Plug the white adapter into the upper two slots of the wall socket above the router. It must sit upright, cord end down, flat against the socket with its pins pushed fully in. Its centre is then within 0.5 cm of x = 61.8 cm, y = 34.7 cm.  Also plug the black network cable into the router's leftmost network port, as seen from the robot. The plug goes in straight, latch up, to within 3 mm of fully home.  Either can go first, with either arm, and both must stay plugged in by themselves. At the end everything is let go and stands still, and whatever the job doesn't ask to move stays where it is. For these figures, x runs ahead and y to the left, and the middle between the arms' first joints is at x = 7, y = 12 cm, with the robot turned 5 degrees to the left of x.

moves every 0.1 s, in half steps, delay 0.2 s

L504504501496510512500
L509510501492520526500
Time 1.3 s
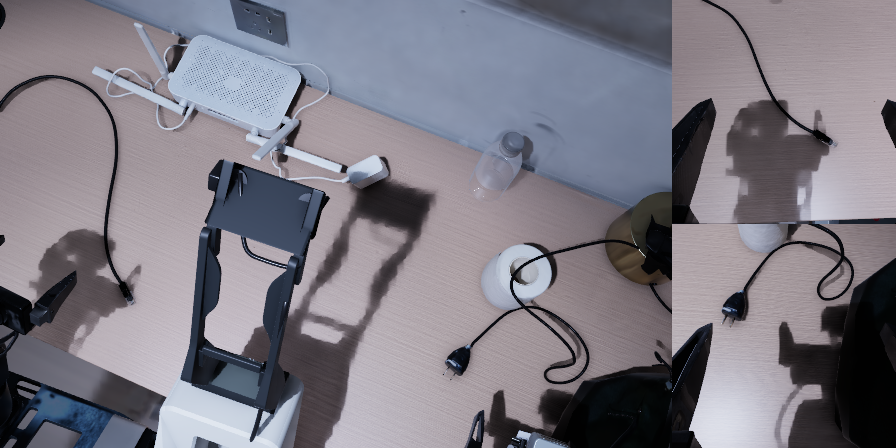C573 R558704249528560575594497467101 L407698301535554577591500458101

L509514501487524530494
L507518502483524531494
L509520501482528529494
L509520501482528529500
L510522499481530525495
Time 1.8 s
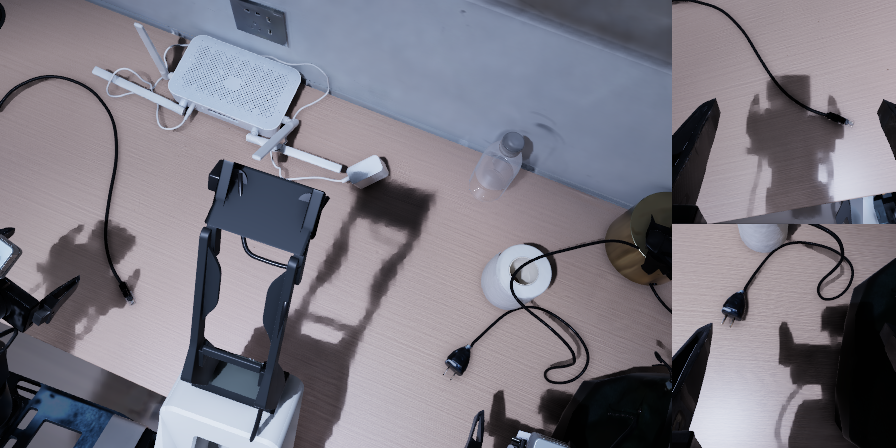C573 R558704249528560575594497467101 L409699302535566566578518440094

L508520504481526525500
L513522500480532523494
L506522504483528525500
L507524502482532521495
L509524501479534520500
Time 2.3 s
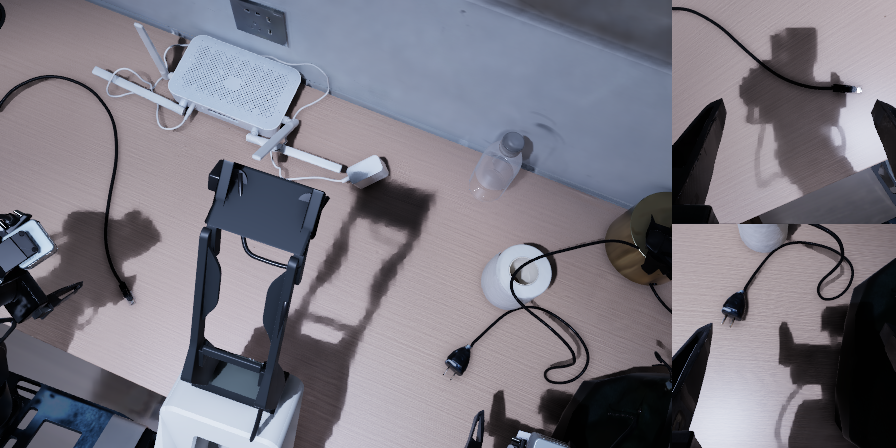C573 R558704249528560575594497467101 L412703303534580549554525420086

L508526499478534518494
L507526502480534515500
L503528503480532515494
L503528503480532515500
L506530500478534511495
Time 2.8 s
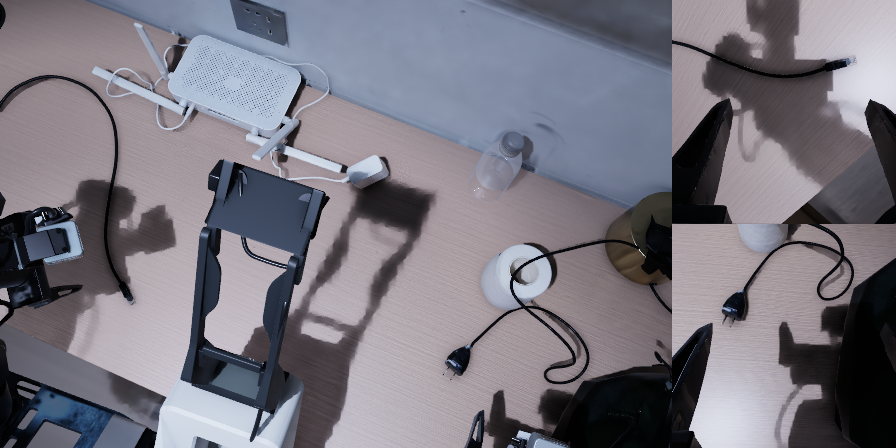C573 R558704249528560575594497467101 L414707304533590528523521405078

L510530499477536508500
L508530499477536506494
L506532500478538503500
L506534498477536501494
L504534499477534501500
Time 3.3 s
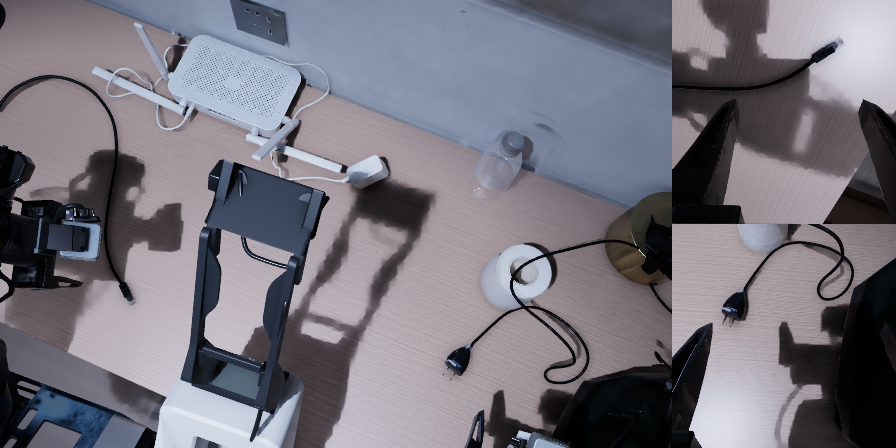C573 R558704249528560575594497467101 L416713305533594504488509401069

L503536497477534499494
L503536497477534495500
L503538497477534493494
L503540497477534493500
L502542493475532489494
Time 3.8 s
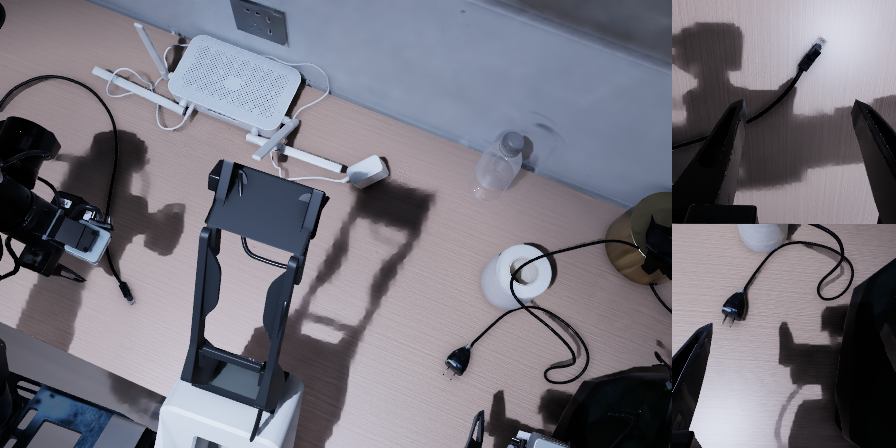C573 R558704249528560575594497467101 L417720306533592481456497410060

L501542491477532487495
L499544492476530485493
L501544491477528482495
L498544488477524482494
L497538486480520484500
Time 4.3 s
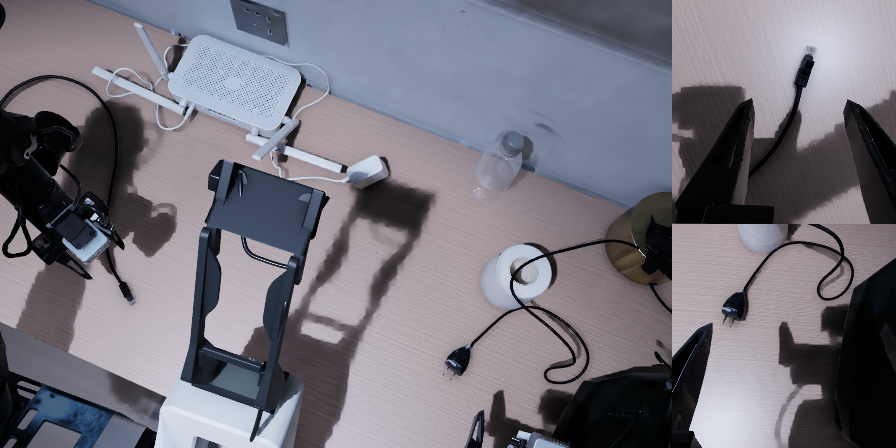C573 R558704249528560575594497467101 L418729306536583458431494428050

L498532488483516487500
L499526490485512488495
L499520490488508489495
L499518490491508490500
L499516492491508490500
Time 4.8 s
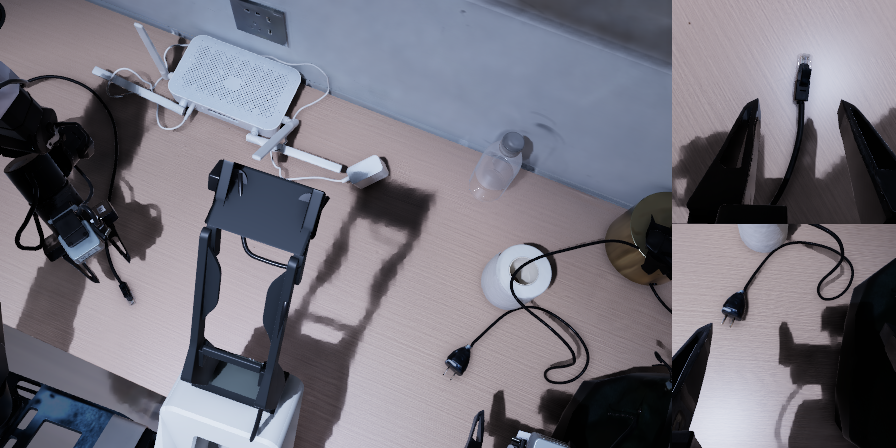C573 R558704249528560575594497467101 L418736304539573444420497440043

L500516494491508490500
L497514492493506492500
L497508492494502496500
L501502496
hold
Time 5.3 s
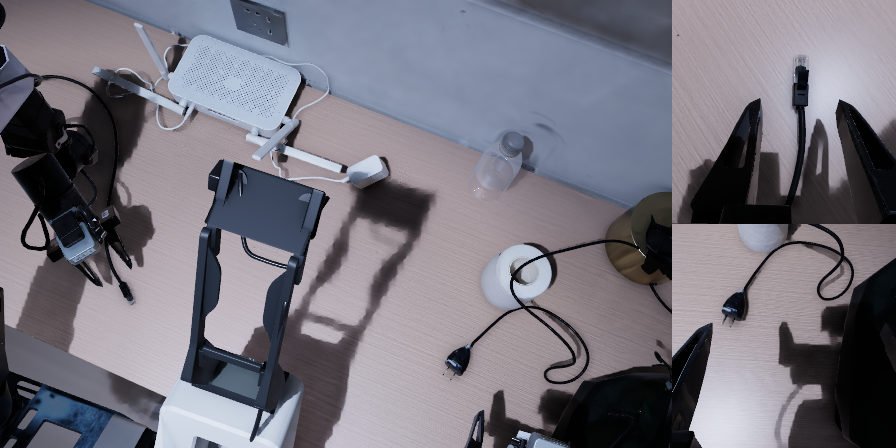C573 R558704249528560575594497467101 L418739304540568439417500445042

hold
L501498496
L501498496
hold
L503502495500502500494
L506506492500502500494
L507510489
L504510488
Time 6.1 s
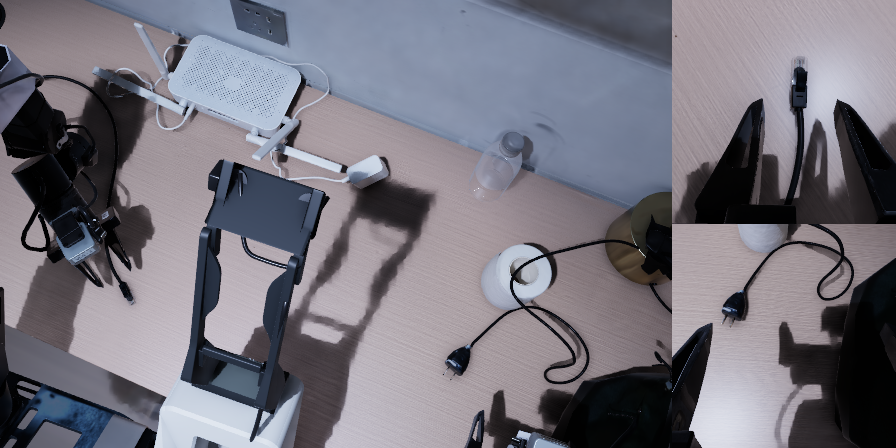C573 R558704249528560575594497467101 L418739303541568439417500445037

L504512488
L505512490
L505512490500502500500
L503510491
L502512493500502500495
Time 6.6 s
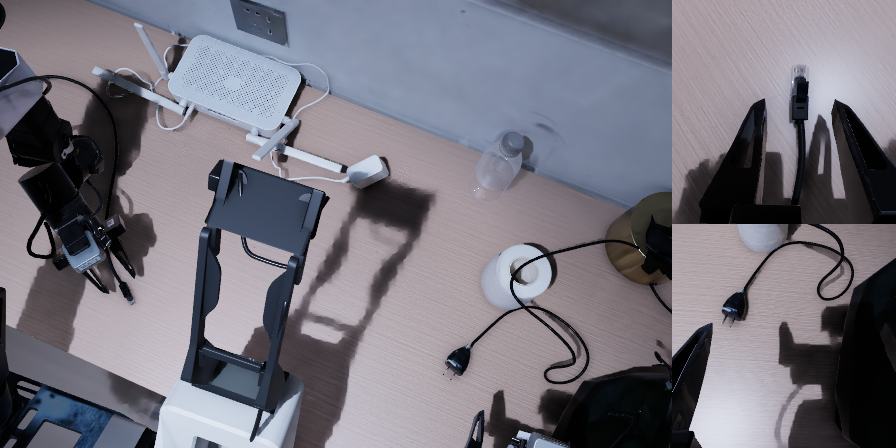C573 R558704249528560575594497467101 L420742301540568439416500445037

L503514495500502500495
L503514495
L501514496
L499516498
L499512498
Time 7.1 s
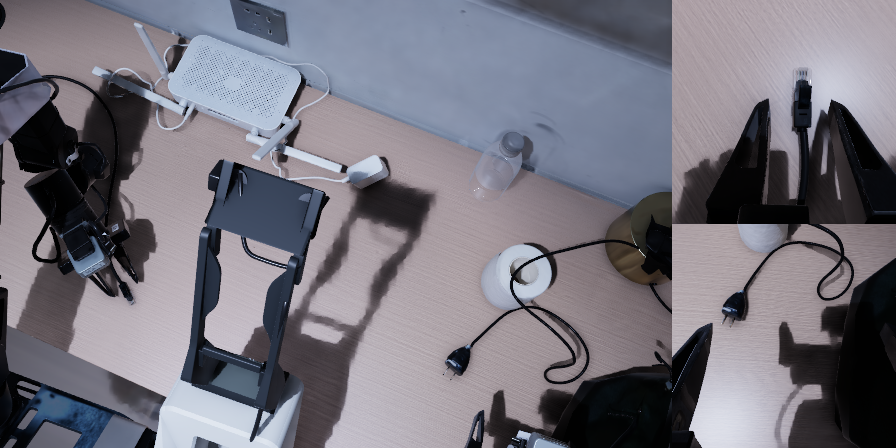C573 R558704249528560575594497467101 L420745300540568438416500446033

L499510498
L500512500
L500514500
L500514500
L502514499
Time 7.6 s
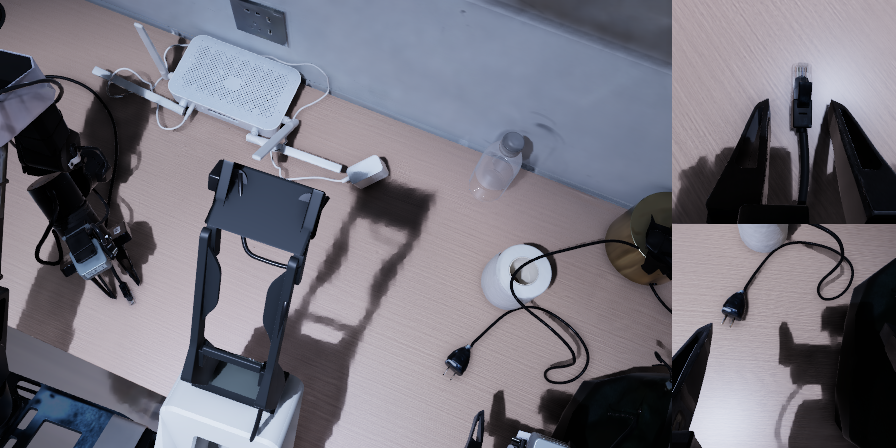C573 R558704249528560575594497467101 L420747300540567438416500446033

L500500500
L500500500500500500500
hold
hold
L500500500500500500487
L500500500500500500487
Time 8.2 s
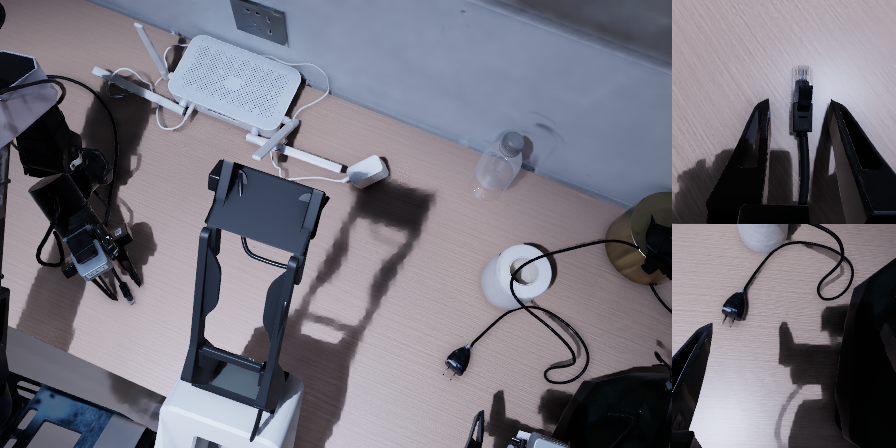C573 R558704249528560575594497467101 L420747299541567437416500445033

L501500502500500500473
L500500500500500500479
L500500500500500500489
L500500500500500500490
L500500500500500500490
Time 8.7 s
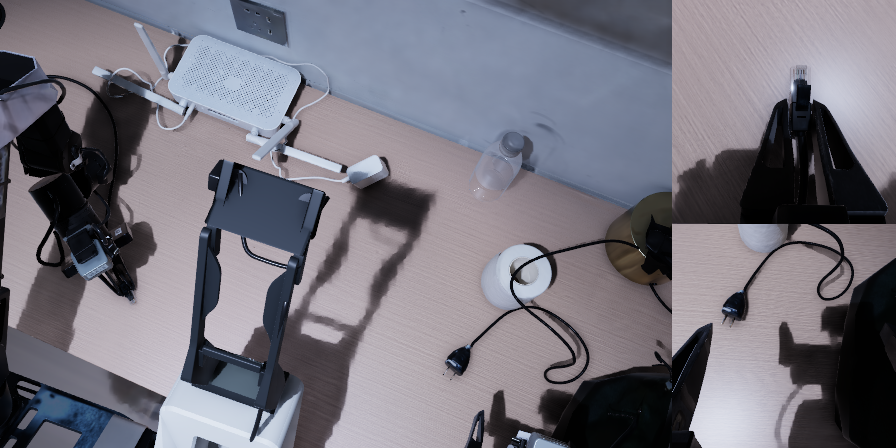C573 R558704249528560575594497467101 L421747299541566438416500445011

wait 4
L501466510506490513490
L502430520511482526490
L508424535520480527490
L513436544523480524490
L515454546522478522490
L516466547521476520490
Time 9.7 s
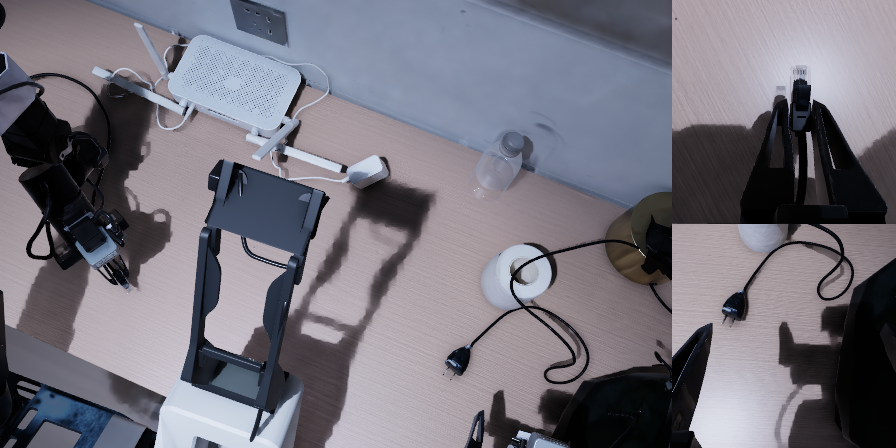C573 R558704249528560575594497467101 L421737304535578447428486432011

L518476549523474518490
L518484549522472516490
L520486546521472514490
L520486546521470512490
L524486547521470508490
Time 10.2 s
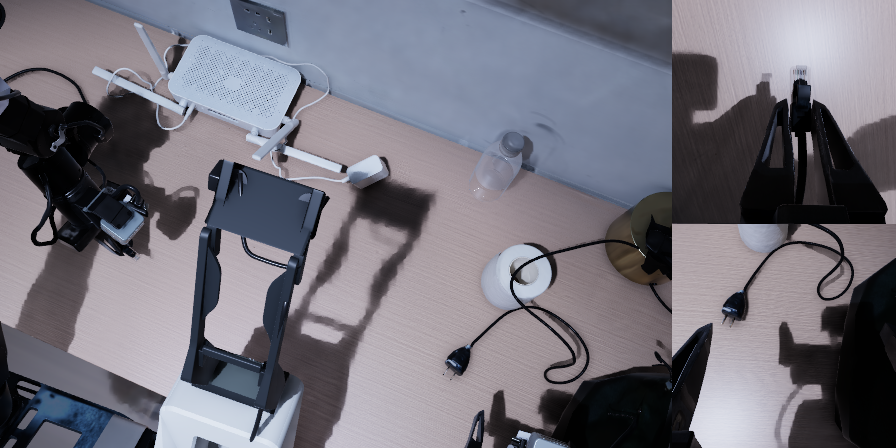C573 R558704249528560575594497467101 L423733314529590468452485414011

L524488547521468506490
L523488545518468504490
L523488543518468504490
L525492542519466500490
L526492540518466498490
